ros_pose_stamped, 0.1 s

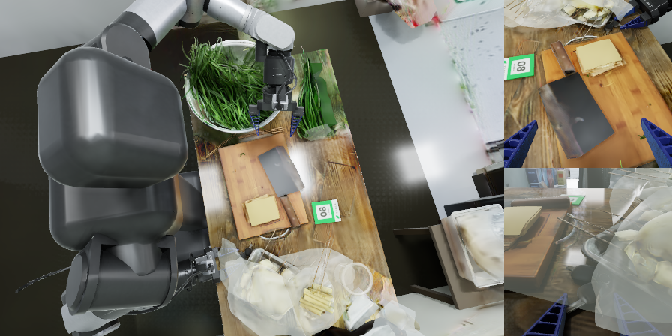R 150 -252 9, 97 10 -21, 11 -99 0, 46. L 345 108 202, -19 -79 -58, -97 23 -1, 103. Camera 212 -190 1057, 5 23 -97, 98 -19 0
right_pose: {position: {x: 0.1498, y: -0.2516, z: 0.0088}, orientation: {x: -0.778, y: -0.043, z: -0.626, w: 0.033}}
right_gripper: {position: 0.0461}
left_pose: {position: {x: 0.3450, y: 0.1079, z: 0.2021}, orientation: {x: 0.550, y: -0.699, z: 0.286, w: 0.358}}
left_gripper: {position: 0.1029}

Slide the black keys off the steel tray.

right_pose: {position: {x: 0.1542, y: -0.2512, z: 0.0090}, orientation: {x: -0.777, y: -0.042, z: -0.627, w: 0.033}}
right_gripper: {position: 0.0448}
left_pose: {position: {x: 0.3453, y: 0.1081, z: 0.2021}, orientation: {x: 0.550, y: -0.699, z: 0.285, w: 0.358}}
left_gripper: {position: 0.1034}
